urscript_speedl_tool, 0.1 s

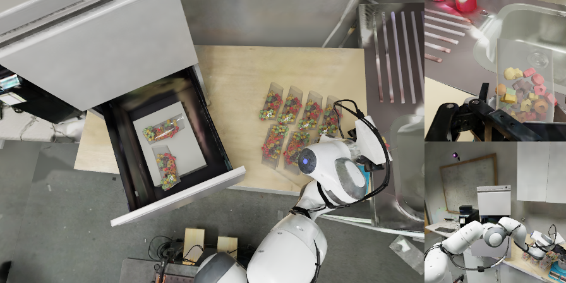R 468 821 177, 83 51 21, 25 -1 -97, 88. Camera 952, -11 96 25, 99 11 0

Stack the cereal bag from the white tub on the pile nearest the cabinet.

speedl(in_tool([0.001, -0.001, 0.023, 0.00, 0.00, 0.00]), a=5)
rq_move(1)
